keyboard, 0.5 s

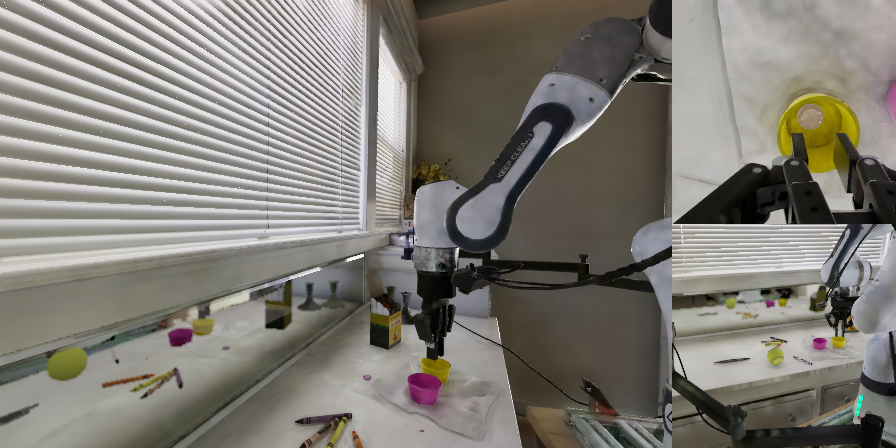R 208 269 665, 2 100 1, -71 2 -71, 25. Camera 330, 0 2 100, 100 -1 0

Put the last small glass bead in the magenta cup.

> a102 f22
